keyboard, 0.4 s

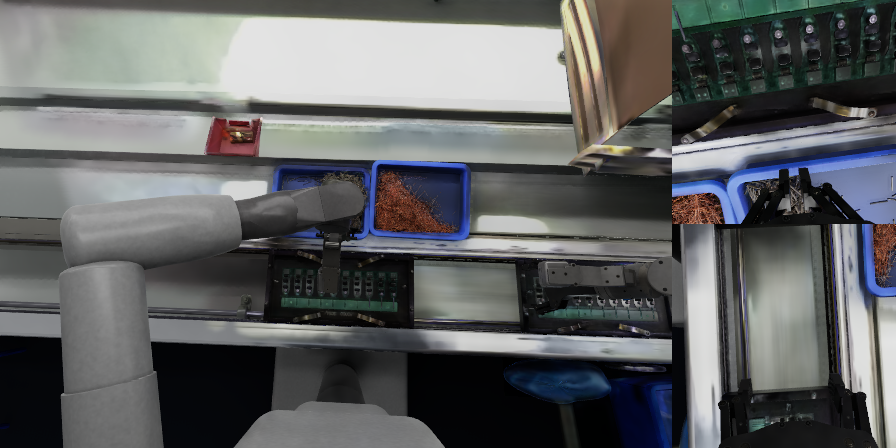R 393 807 62, -48 88 2, 4 0 100, 71. L -8 859 177, 0 100 -1, -99 0 11, 9. Camera 917, -1 97 24, 100 1 0

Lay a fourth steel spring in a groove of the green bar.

L> a21 f2 w39 e1
